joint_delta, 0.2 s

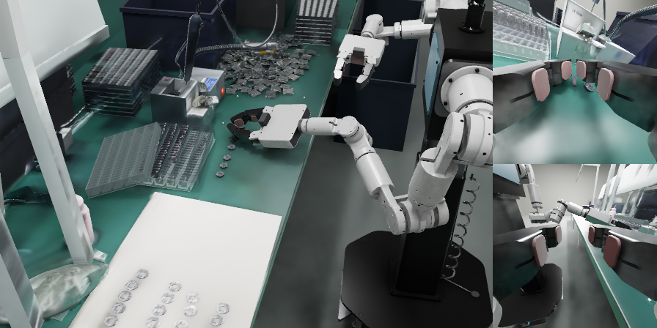R joints 85 -41 88 83 -47 82 -102, 319 -300 132, 17 97 -14, 98 -18 0, 69. L joints -95 -108 154 -87 56 54 -76, 696 -89 40, 88 -35 -31, -24 -91 33, 18. Torso joints 151. Base. Camera 309 1676 1165, 15 -80 -58, -98 -19 0

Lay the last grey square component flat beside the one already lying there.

R500500500500500500500499 L496516498484474491486499 B500500500
